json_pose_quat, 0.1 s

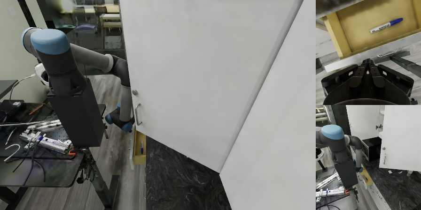R 175 335 -53, 12 -3 -99, -34 -94 -1, 1. Camera 356 -639 1037, 5 77 -64, 100 -7 0
{"arm": {"position": [0.175, 0.335, -0.053], "rotation": [0.006, 0.983, -0.172, 0.061], "gripper": 0.001}}

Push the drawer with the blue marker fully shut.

{"arm": {"position": [0.189, 0.333, -0.059], "rotation": [0.012, 0.983, -0.154, 0.097], "gripper": 0.000}}
